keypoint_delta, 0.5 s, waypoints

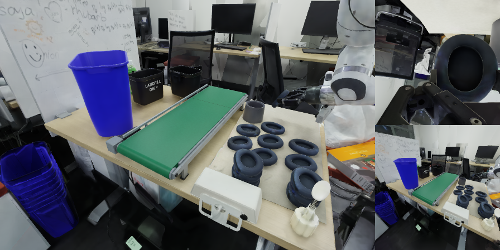R 449 349 813, -54 39 74, -74 19 -64, 75. Camera 465, 0 53 85, 100 0 0

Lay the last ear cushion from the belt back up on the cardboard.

R500535519481499487516501511
